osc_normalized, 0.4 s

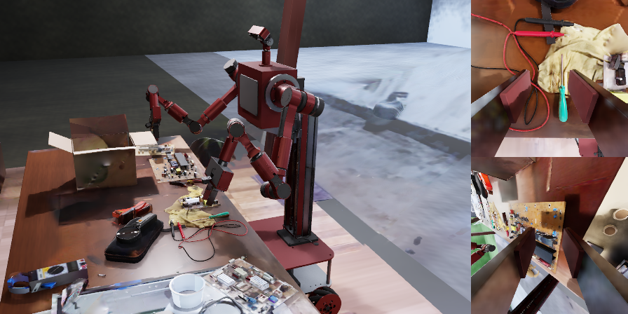R 535 -289 108, 11 64 -76, 0 -77 -64, 32. L 510 539 105, 40 0 -92, -2 -100 -1, 43. Base. Head 0 47. Camera 974 2049 851, -33 -88 -34, -93 36 0

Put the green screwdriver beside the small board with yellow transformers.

done
